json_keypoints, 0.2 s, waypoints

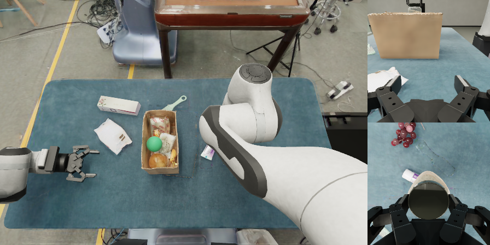R 514 -169 207, -1 0 -100, -99 -12 1, 61. L 393 346 70, 7 -96 -26, -100 -7 1, 85. Camera 236 -25 889, 40 2 -92, 4 -100 0
{"right": {"points": [514.4, -168.4, 327.3, 554.0, -163.8, 207.1, 473.5, -173.6, 207.6]}, "left": {"points": [385.2, 461.6, 100.6, 340.9, 342.2, 70.2, 445.6, 349.6, 69.6]}}

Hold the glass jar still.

{"right": {"points": [511.5, -126.6, 368.4, 531.2, -123.4, 248.3, 490.8, -130.5, 248.5]}, "left": {"points": [385.3, 461.5, 100.8, 340.9, 342.1, 70.3, 445.6, 349.5, 69.8]}}
